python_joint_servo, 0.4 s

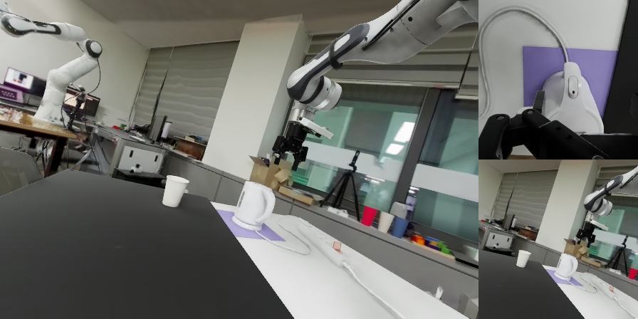R joints -12 34 0 -79 1 113 -13, 706 -142 285, 0 1 -100, -1 100 1, 87. Camera 149 347 270, 89 -46 -1, -44 -85 30
arm.servo_j([-0.208, 0.592, 0.006, -1.370, 0.012, 1.969, -0.232])
arm.gripper.move(0.087)

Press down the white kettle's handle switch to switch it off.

arm.servo_j([-0.206, 0.585, 0.006, -1.379, 0.006, 1.980, -0.228])
arm.gripper.move(0.088)
